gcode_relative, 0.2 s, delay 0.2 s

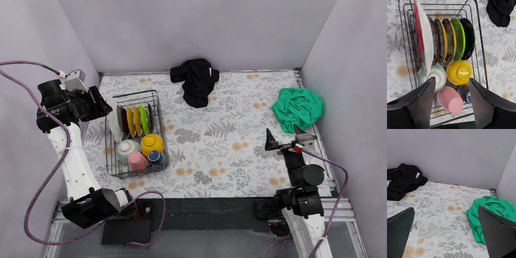R 221 -275 270, 96 14 24, 11 -99 11, 90. L 289 357 314, 77 -16 -62, 6 -95 31, 47. Camera -181 17 960, 51 2 -86, 0 -100 -3

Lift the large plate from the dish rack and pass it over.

T2 G91 G1 X12.0 Y14.5 Z-13.6 A-1.3 B3.4 C-0.5 S45.8
